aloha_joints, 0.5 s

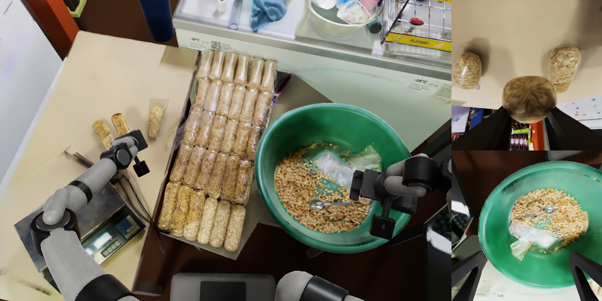R joints -38 114 -19 -116 5 -75 -79, 296 -373 396, -2 -8 -100, 28 96 -8, 89. L joints -63 42 -81 -68 -60 -6 -38, 566 324 121, 52 30 -80, -49 87 0, 30. Camera 58 -38 1216, 40 2 -92, 3 -100 -2
[-1.092, 0.726, -1.418, -1.186, -1.047, -0.104, -0.662, 0.33, -0.672, 1.991, -0.327, -2.021, 0.092, -1.302, -1.376, 0.99]

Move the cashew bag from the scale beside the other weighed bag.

[-0.957, 0.517, -1.275, -0.871, -1.166, -0.140, -0.602, 0.20, -0.672, 1.991, -0.327, -2.021, 0.092, -1.302, -1.376, 0.99]
